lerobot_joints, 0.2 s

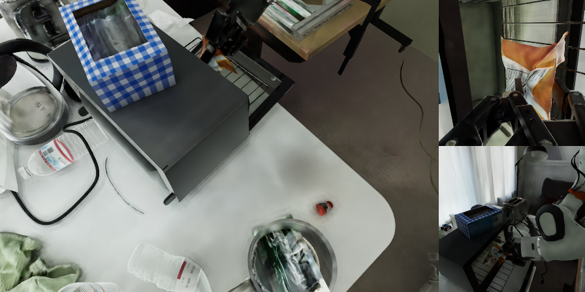R joints 54 1 -14 -153 -127 143 66, 422 271 127, 81 8 -58, -57 -5 -82, 39. Camera 685 651 610, -26 -36 -89, -79 62 -2
{"j1.pos": 54.0, "j2.pos": 0.9, "j3.pos": -13.5, "j4.pos": -152.6, "j5.pos": -127.0, "j6.pos": 143.2, "j7.pos": 65.6, "grip.pos": 44}

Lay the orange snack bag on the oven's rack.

{"j1.pos": 54.2, "j2.pos": 1.2, "j3.pos": -13.4, "j4.pos": -152.5, "j5.pos": -127.9, "j6.pos": 142.8, "j7.pos": 68.0, "grip.pos": 44}
